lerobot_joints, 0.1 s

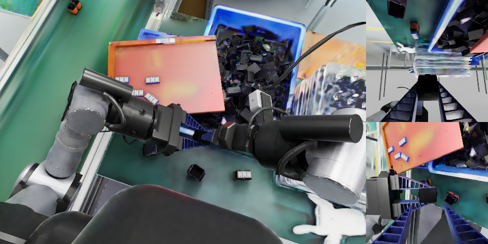R joints -65 -71 41 -131 -96 63 -23, 305 -37 270, 16 59 -79, 14 -81 -57, 61. L joints -21 22 -2 -129 73 90 -56, 311 -6 230, 14 -81 -57, 98 18 -1, 33. Camera 143 -10 835, 30 10 -95, 30 -95 0
{"right_j1.pos": -65.0, "right_j2.pos": -71.4, "right_j3.pos": 40.8, "right_j4.pos": -130.7, "right_j5.pos": -96.2, "right_j6.pos": 63.3, "right_j7.pos": -22.9, "right_grip.pos": 59, "left_j1.pos": -20.6, "left_j2.pos": 21.7, "left_j3.pos": -2.0, "left_j4.pos": -128.7, "left_j5.pos": 72.8, "left_j6.pos": 90.1, "left_j7.pos": -56.0, "left_grip.pos": 32}

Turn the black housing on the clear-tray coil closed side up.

{"right_j1.pos": -65.0, "right_j2.pos": -71.4, "right_j3.pos": 40.8, "right_j4.pos": -130.7, "right_j5.pos": -96.2, "right_j6.pos": 63.3, "right_j7.pos": -22.9, "right_grip.pos": 60, "left_j1.pos": -25.6, "left_j2.pos": 22.1, "left_j3.pos": -4.5, "left_j4.pos": -131.3, "left_j5.pos": 71.9, "left_j6.pos": 90.3, "left_j7.pos": -63.4, "left_grip.pos": 20}
